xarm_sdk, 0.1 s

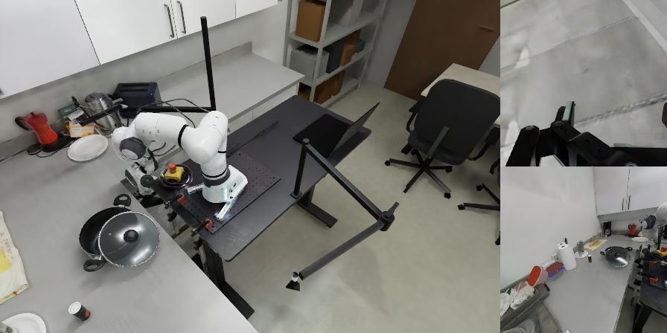R 172 -516 -212, -2 -50 -87, 93 -33 17, 84. Camera 498 707 1187, -50 -48 -72, -70 72 0
arm.set_servo_cartesian([171.7, -516.5, -212.1, 168.9, 27.8, 64.9])
arm.set_gripper_position(850)

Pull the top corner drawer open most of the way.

arm.set_servo_cartesian([183.7, -526.4, -213.8, 166.9, 32.1, 66.9])
